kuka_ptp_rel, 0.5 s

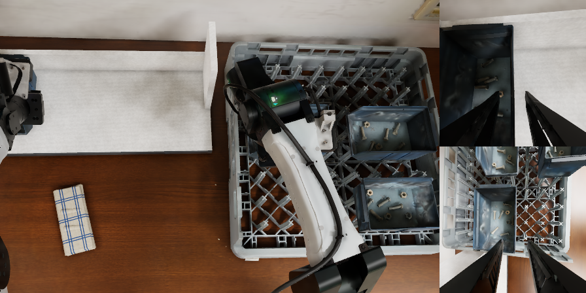R joints 17 122 125 -94 26 109, 404 -201 219, 12 -42 -90, -99 -1 -13, 40. L joints 9 129 96 -21 0 9, 560 333 71, 57 7 -82, 2 -100 -7, 41. Camera 150 9 953, 32 -11 -94, -4 -99 10

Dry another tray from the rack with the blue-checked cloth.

R: PTP_REL {A1 -3.88, A2 -0.30, A3 -14.27, A4 12.74, A5 -0.75, A6 -3.77}
R: GRIP(41.2)
L: PTP_REL {A1 0.40, A2 -10.57, A3 -3.44, A4 -7.69, A5 0.46, A6 0.37}
L: GRIP(41.7)
